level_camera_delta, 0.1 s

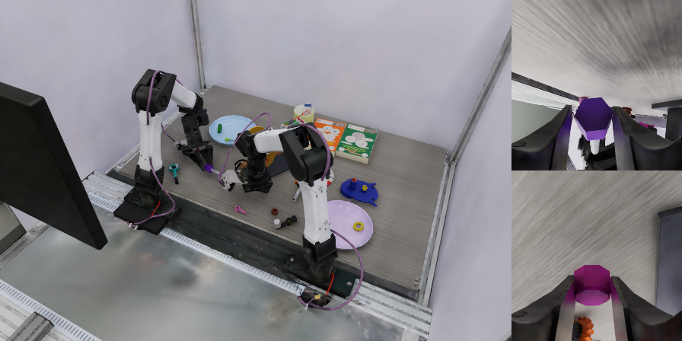R 26 961 927, -6 99 13, -36 -14 92, 26. L -186 967 1044, 22 86 -47, 75 16 64, 27. Camera 1006, 0 69 73, 100 0 0

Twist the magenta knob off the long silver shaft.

R511516486488505495474 L500500500500500500473
